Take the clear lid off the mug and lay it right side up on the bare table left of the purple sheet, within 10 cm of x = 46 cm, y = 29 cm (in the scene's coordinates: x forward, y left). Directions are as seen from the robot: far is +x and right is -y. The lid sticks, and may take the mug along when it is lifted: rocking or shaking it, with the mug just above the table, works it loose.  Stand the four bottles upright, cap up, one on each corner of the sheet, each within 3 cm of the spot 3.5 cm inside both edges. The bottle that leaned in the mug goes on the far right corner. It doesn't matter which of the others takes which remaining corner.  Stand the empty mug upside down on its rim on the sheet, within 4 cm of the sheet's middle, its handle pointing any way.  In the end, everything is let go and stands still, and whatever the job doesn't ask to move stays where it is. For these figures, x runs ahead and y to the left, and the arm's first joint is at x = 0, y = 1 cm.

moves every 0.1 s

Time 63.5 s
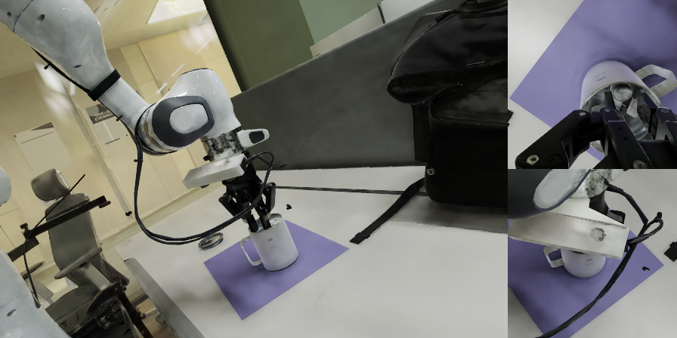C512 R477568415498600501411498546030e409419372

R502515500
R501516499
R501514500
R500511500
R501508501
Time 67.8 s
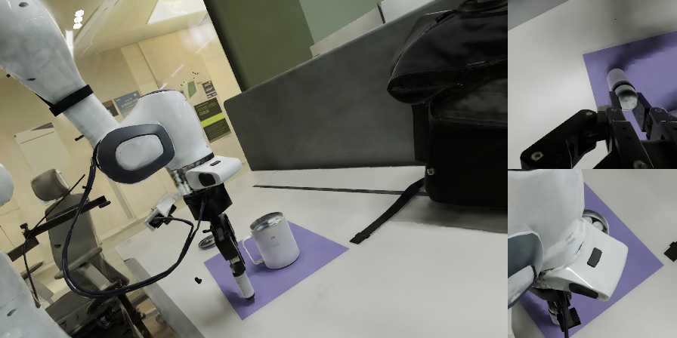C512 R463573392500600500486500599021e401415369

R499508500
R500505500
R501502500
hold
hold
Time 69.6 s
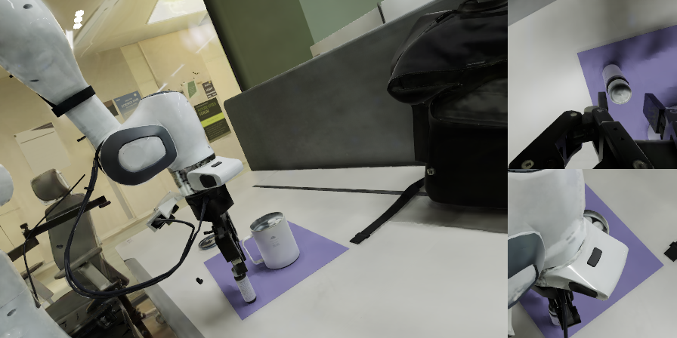C512 R464572395501600502489499599042e401415370

R502458521
R504461528498498501500
R504470531498498501500
R502480524
R501488523
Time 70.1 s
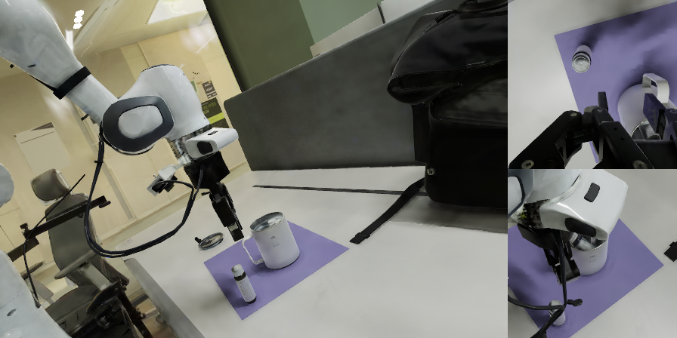C512 R466561405502600500487500599042e392411375

R501492522
R501494522
R501495521
R501497518
R500499515
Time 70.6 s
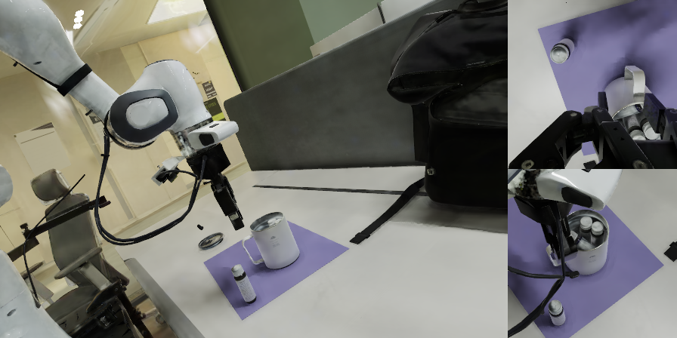C512 R468559412502600500488500599042e392411376

R500500511
R500501510
R500501510
R500501511
R500501512
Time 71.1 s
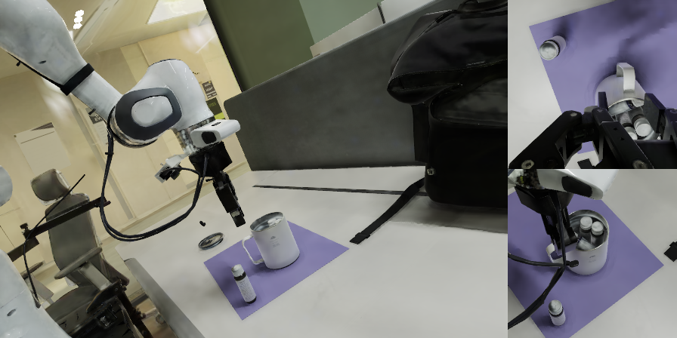C512 R468559415502600500488500599042e393412376

R499501509
R499501506
R499501503
R498501502
R498501502
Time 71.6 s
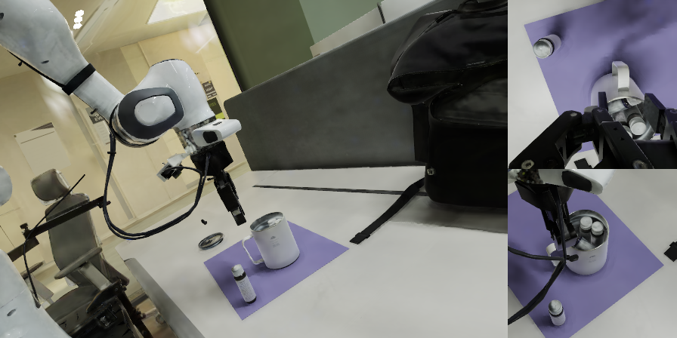C512 R468559416502600501488500599042e394412377

R498501502
R499501502
hold
hold
hold
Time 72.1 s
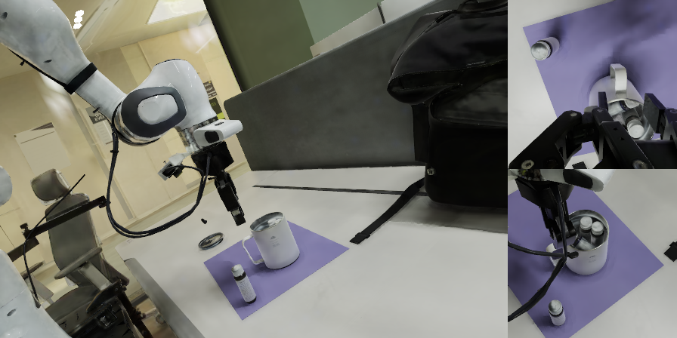C512 R468559417500600500488500599042e395412376

hold
hold
hold
hold
hold
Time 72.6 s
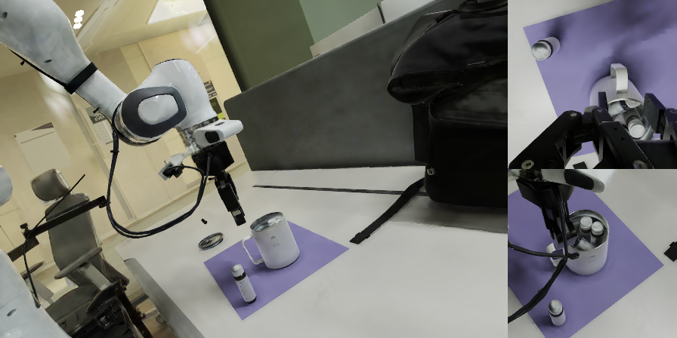C512 R468559417500600500488500599042e395413376

hold
R496504500500497500494
R493508501500494500494
R490522502500491500500
R488533502500490500500
R490533503501492499500
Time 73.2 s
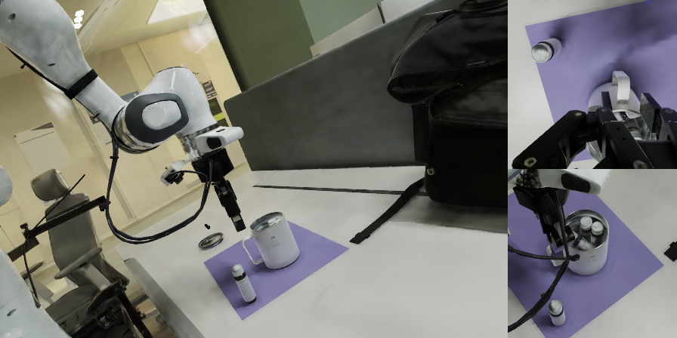C512 R466564417499600498480502598036e399414375

R493534504502496500500
R497530504502498499500
R500526504
R502522504
R504519505
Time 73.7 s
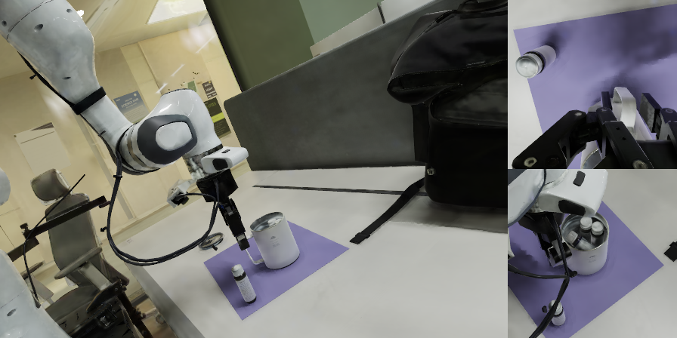C512 R464574416499600498477501597036e407418374

R504515504
R504511504
R504510504
R504510504
R503511504
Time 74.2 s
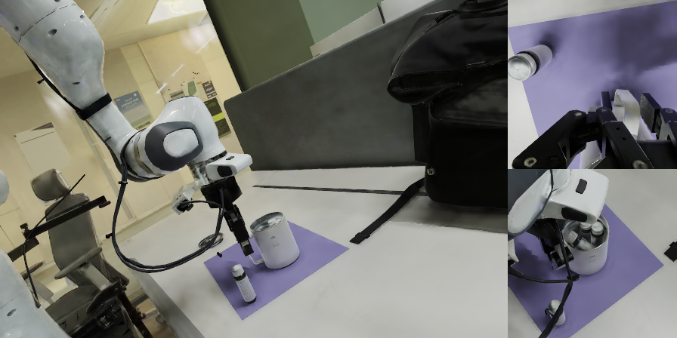C512 R464577417499600499477501597036e411420375

R503511503
R503508503
R503505503
R503503503
R502502503
